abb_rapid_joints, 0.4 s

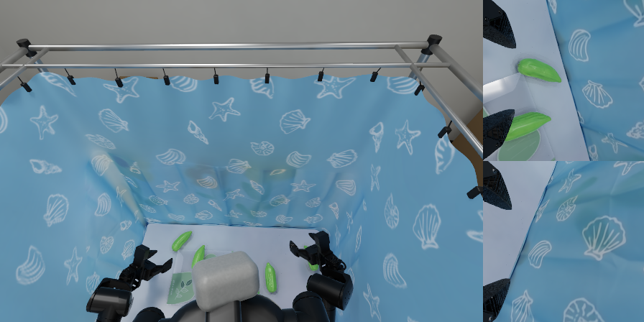R joints 19 -6 -27 -154 18 70 61, 373 -319 237, 77 26 -58, 30 -95 -3, 92. L joints 36 37 31 -142 31 58 -25, 361 323 165, 64 -33 -69, -47 -88 -2, 84. Camera -47 -55 1313, 64 -2 -77, -6 -100 -3
T_ROB_R: MoveAbsJ [19.2,-6.0,-27.0,-153.9,17.6,70.4,61.1], vmax, fine, tool0;
T_ROB_R: g_MoveTo 92.4;
T_ROB_L: MoveAbsJ [36.1,37.5,31.3,-141.8,31.0,58.0,-25.0], vmax, fine, tool0;
T_ROB_L: g_MoveTo 83.7;

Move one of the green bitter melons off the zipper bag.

T_ROB_L: MoveAbsJ [6.2,51.9,-0.7,-112.9,26.2,48.6,-32.1], vmax, fine, tool0;
T_ROB_L: g_MoveTo 84.0;
